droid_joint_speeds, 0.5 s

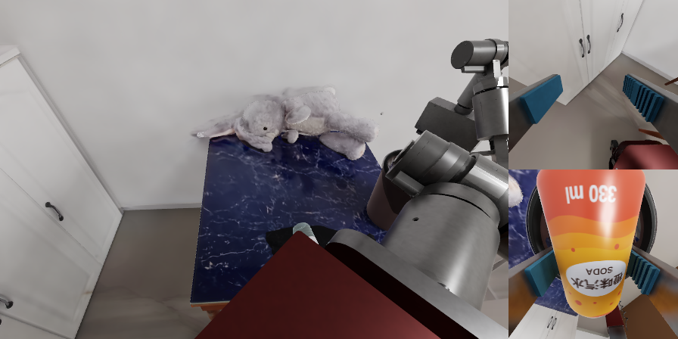R joints 100 -28 137 76 37 -128 -123, 22 -794 295, -1 0 -100, -98 19 1, 64. L joints -77 -90 106 -102 19 43 -23, 462 366 68, 75 -1 -66, 0 -100 1, 74. Torso joints 250. Base. Head -46 46. Camera 33 -55 784, 48 -51 -72, -72 -70 1

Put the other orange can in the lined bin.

[-0.16, -0.44, 0.02, -0.08, -0.29, 0.46, -0.14, 0.21, 0.00, 0.00, 0.00, 0.00, 0.00, 0.00, 0.00, 0.00, 0.000, 0.000, 0.000, 0.000, 0.00, 0.00]
